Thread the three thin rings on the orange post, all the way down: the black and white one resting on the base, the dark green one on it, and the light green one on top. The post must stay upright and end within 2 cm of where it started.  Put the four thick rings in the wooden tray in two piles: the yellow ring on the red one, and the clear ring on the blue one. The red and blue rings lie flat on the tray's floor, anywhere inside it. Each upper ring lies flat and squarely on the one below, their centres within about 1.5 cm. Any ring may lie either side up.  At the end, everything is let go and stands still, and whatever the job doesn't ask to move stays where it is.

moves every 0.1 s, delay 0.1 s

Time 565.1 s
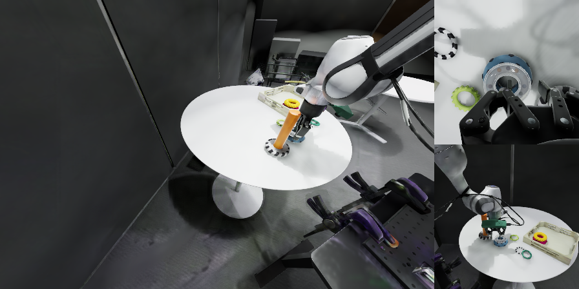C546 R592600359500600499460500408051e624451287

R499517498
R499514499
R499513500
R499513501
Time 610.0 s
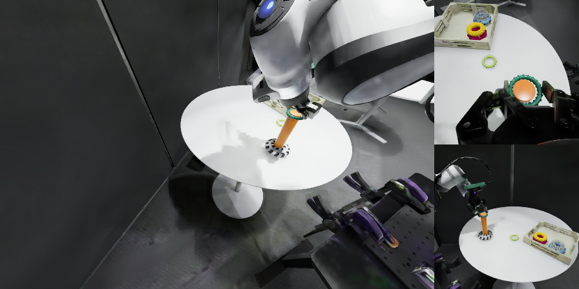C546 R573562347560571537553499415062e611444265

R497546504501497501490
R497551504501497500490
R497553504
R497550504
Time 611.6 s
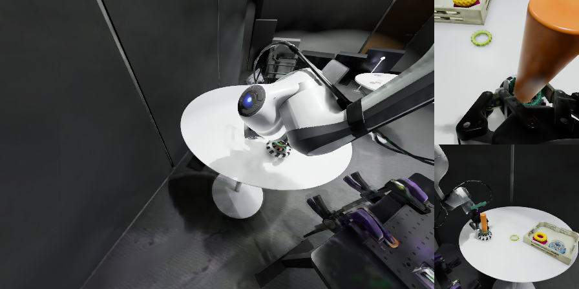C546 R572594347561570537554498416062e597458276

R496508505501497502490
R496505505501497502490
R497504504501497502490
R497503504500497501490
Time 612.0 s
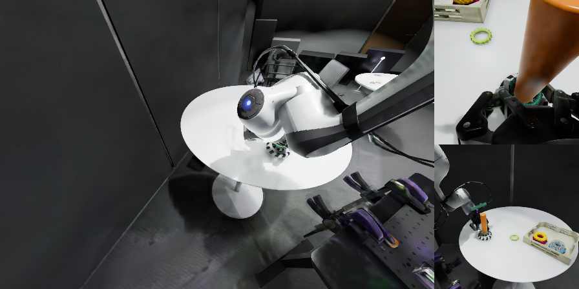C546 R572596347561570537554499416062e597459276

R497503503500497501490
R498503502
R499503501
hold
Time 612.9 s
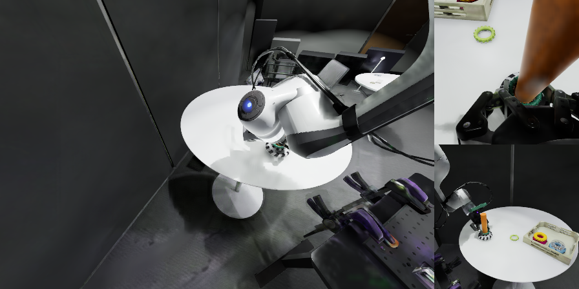C546 R571597348559570539556499417062e596460277

R501499500500501501525
R498496496500501500525
R495493492500500500519
R483484488500501500509
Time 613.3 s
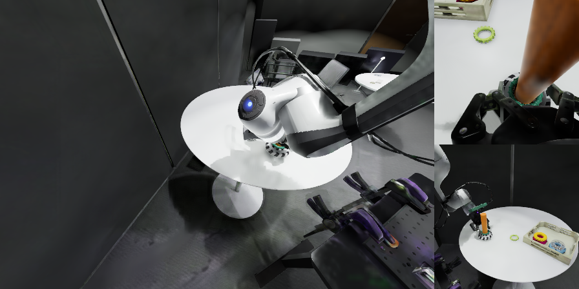C546 R571597348559571539556500417083e597460277

R473475484500503500500
R460460489500508500500
R451449494500512499500
R449442508498516499500
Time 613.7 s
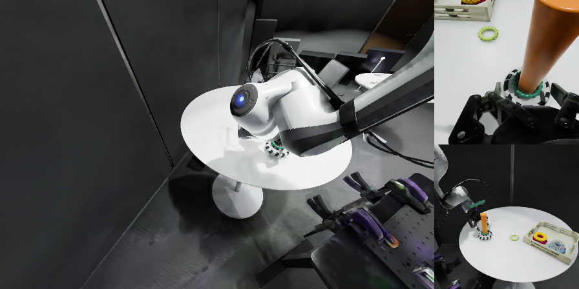C546 R564592347559571539553502415087e596459275

R451442518497518499500
R464449529496518499500
R476459536495518499500
R490472537494516498500
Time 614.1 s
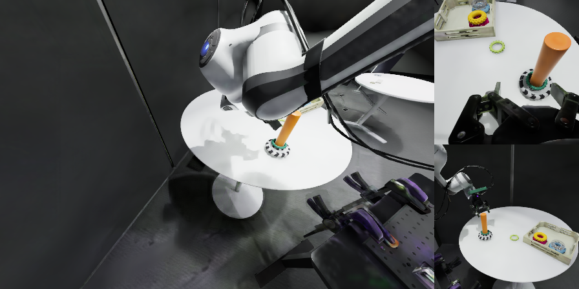C546 R552572354564570531539505408087e594461276

R500481537494515499500
R507487533494514499500
R510489530494513499500
R514489526494513500500
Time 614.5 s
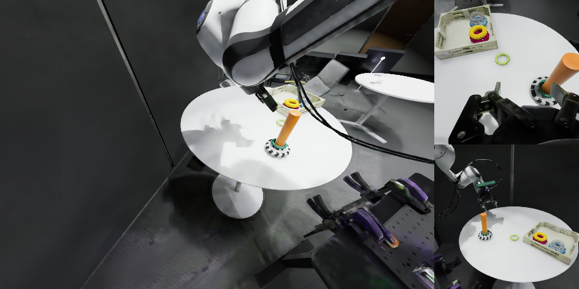C546 R556563369569570521524505403087e593468282

R516489524494512500500
R521491520494512501500
R525493518494512501500
R529496513494511501500
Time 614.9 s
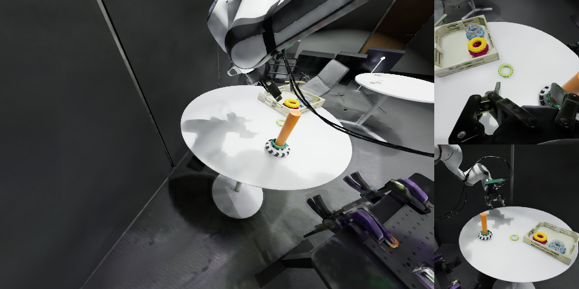C546 R563559377571570513514505401087e594472287

R532498509494510501500
R534502504494508501500
R535505501494506501500
R534513499495504501500
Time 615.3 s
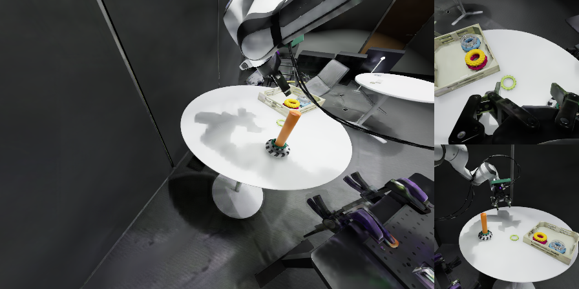C546 R575558384572569506504504400087e597473291

R532519499495502502500
R527527500495501502500
R524531500496500502500
R518536501496499502500
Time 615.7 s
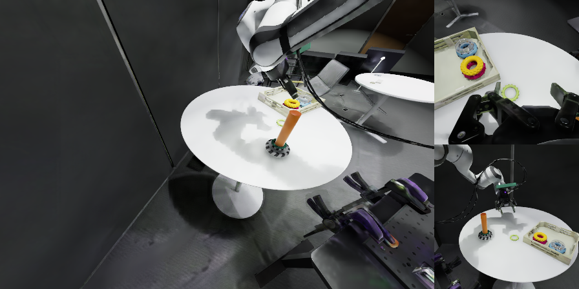C546 R586564387572569503501503400087e600473294

R513540503496499502500
R508544504497499502500
R504546506497499501500
R502548507
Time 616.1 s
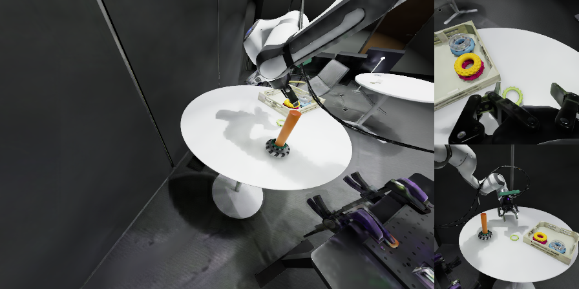C546 R592576390571570502502501400087e602476297

R501546508
R498534507
R497529507
R495524507
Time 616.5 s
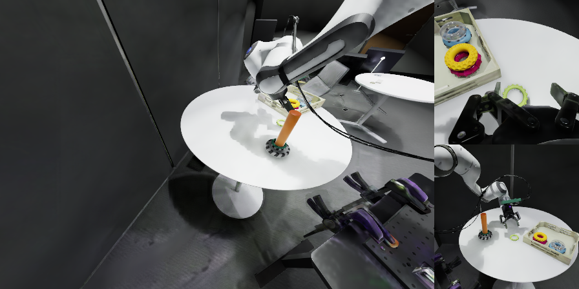C546 R594587391571570502502500400087e601482300

R495522506
R495521505
R495517504
R495515503
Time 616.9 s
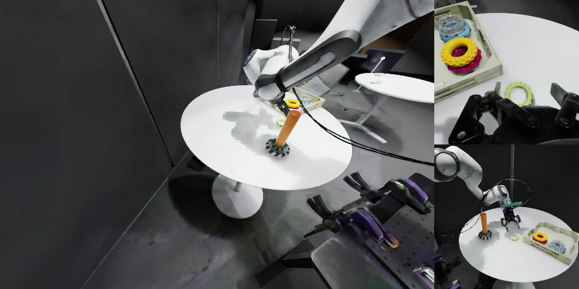C546 R595593393571570502503500400087e601486302

R494513502
R494513502
R495513502
R495514501
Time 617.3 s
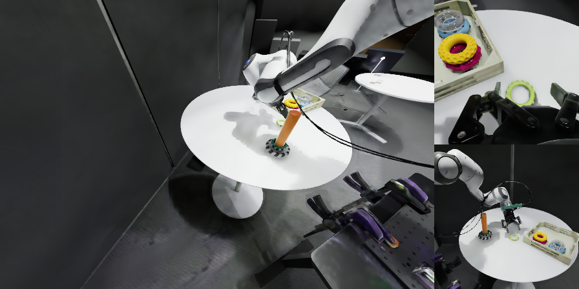C546 R595596393571570502503500400087e600489302

R495512501
R495509500
R494506500
R494505500
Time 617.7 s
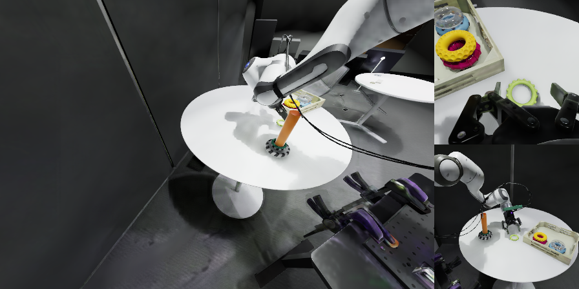C546 R595598394571570502503500400087e600491303

R494504500
R495504499
R495504499
R496503498
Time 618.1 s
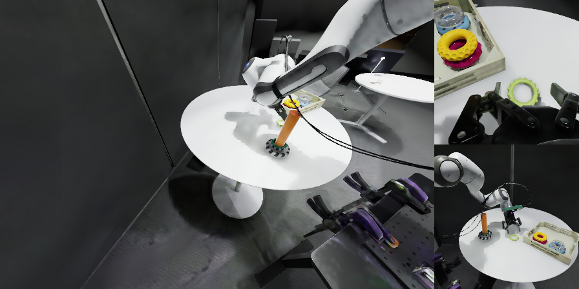C546 R595599394571570502503501400087e600491303

R497502497
R498500496
R499498496
R500497497
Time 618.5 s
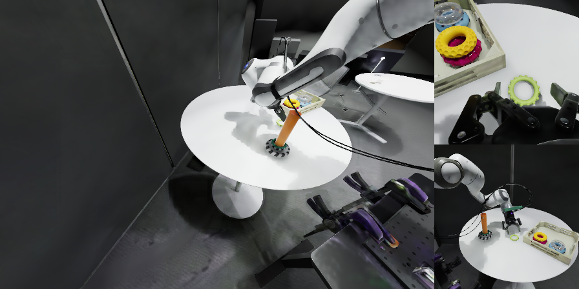C546 R594600394571571502502500400087e600493303

R500497498
R501498499
hold
hold
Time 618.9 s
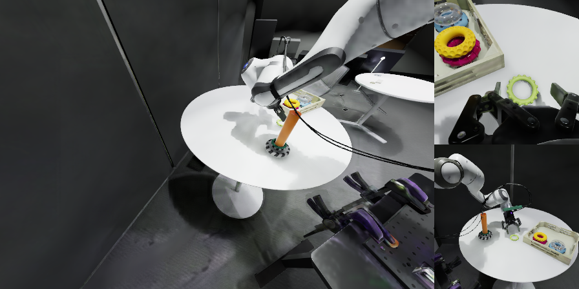C546 R593599394571571501502500400087e600493303

hold
R503504500
R505508500
R505513499
R505516499
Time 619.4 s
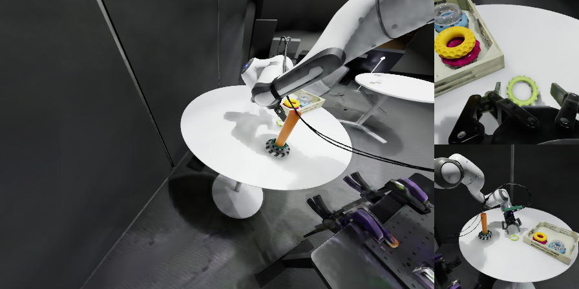C546 R594600394571570501502499400087e600493303

R504517500
R503516501
R502513503
R501513504
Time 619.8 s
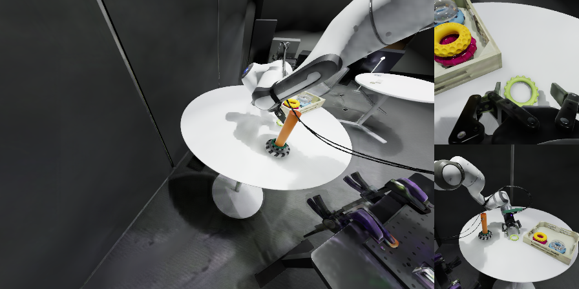C546 R596603393572569500502498400087e599495304

R500513504
R499513504
R499511504
R499508505502501502500
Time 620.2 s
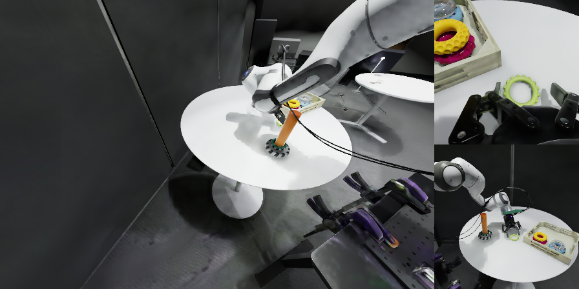C546 R596605392572569500502498400087e599496304

R498506505502501502500
R498506505502501502500
R498506505502500502500
R499506504
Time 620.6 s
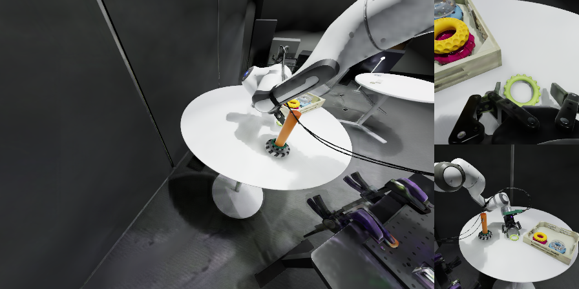C546 R596606393572570500502498400087e599496304

R500505502502501501460
R500503501501501501460
R499501500501500500460
R499500500500500500460
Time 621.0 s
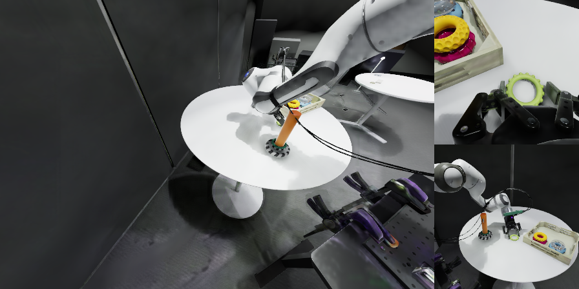C546 R596607394571570501501500400070e600497305

R499499499500500500460
R499499499500500500460
R499499499500500500460
R500497497
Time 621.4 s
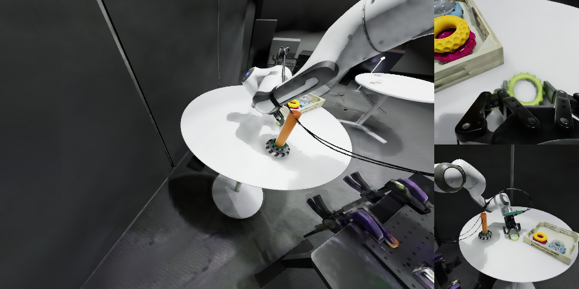C546 R596607394571571501501500400066e600496304

R500494495
R500485491
R499477488
R497462483500498500490
R495449478
R492437473499497499490
R492429468499496499490
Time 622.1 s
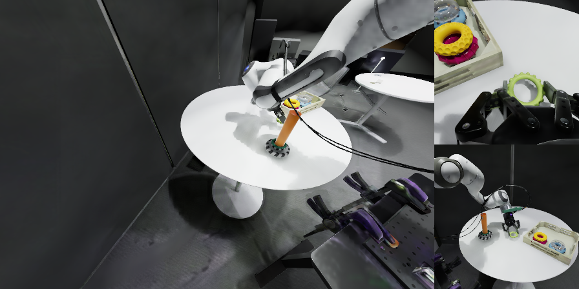C546 R593600393570571502502501400066e599490302

R492425461498495498490
R494423457498495498490
R496423453498494497490
R497424452498494497490
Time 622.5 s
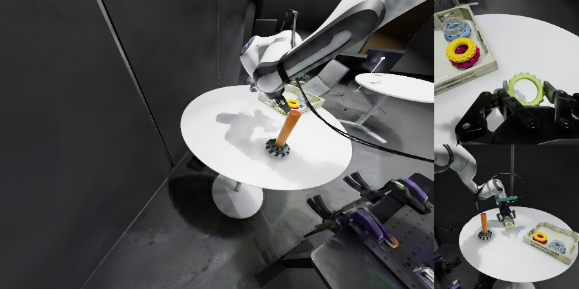C546 R586579385569572504505502400066e600474294

R498425451498493497490
R498426451498493497490
R498430451498493497490
R497435452499493497490
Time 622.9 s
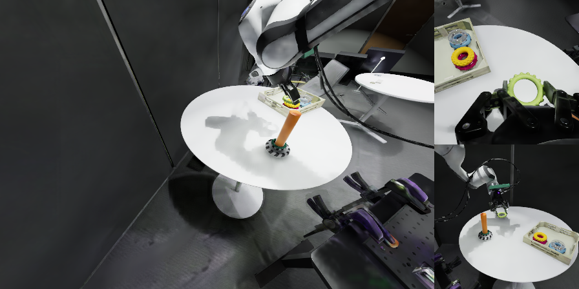C546 R581561374569572506508501400066e602462286

R498451453499493497490
R498467455499494497490
R498485455499495497490
R498497457500496497490
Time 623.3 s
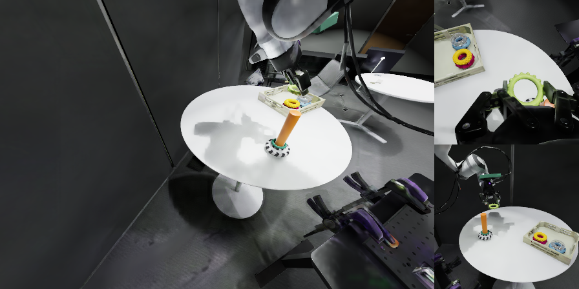C546 R576548363568573509513500401066e605453277

R502501466500497497490
R503504471500498497490
R504505476
R504505479
